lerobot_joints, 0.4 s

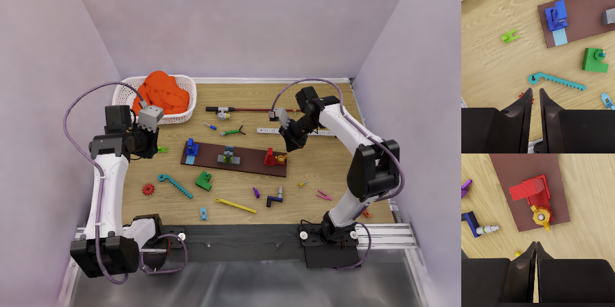R joints 14 97 78 -61 -25 -47, 299 -178 120, 4 45 -89, 89 -41 -17, 0. L joints 6 60 64 -57 18 23, 250 293 211, 59 -25 -77, -40 -92 0, 10. Camera -183 49 938, 49 -1 -87, -1 -100 1
{"right_j1.pos": 14.0, "right_j2.pos": 97.1, "right_j3.pos": 78.1, "right_j4.pos": -61.1, "right_j5.pos": -25.1, "right_j6.pos": -46.7, "right_grip.pos": 0, "left_j1.pos": 5.8, "left_j2.pos": 60.2, "left_j3.pos": 63.6, "left_j4.pos": -56.7, "left_j5.pos": 18.3, "left_j6.pos": 22.9, "left_grip.pos": 12}

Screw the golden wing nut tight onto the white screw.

{"right_j1.pos": 15.1, "right_j2.pos": 98.8, "right_j3.pos": 75.0, "right_j4.pos": -61.6, "right_j5.pos": -26.4, "right_j6.pos": -69.6, "right_grip.pos": 0, "left_j1.pos": 5.8, "left_j2.pos": 60.2, "left_j3.pos": 63.6, "left_j4.pos": -56.7, "left_j5.pos": 18.3, "left_j6.pos": 22.9, "left_grip.pos": 12}
